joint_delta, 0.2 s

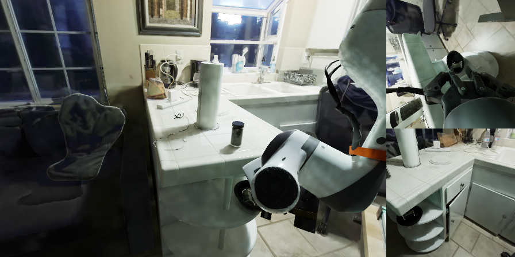R joints 2 17 26 -143 -64 116 68, 399 43 218, 16 -73 -66, -13 65 -75, 42. Camera 299 581 657, 57 -72 -40, -78 -63 2

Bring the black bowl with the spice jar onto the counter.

R535594473535420450569501
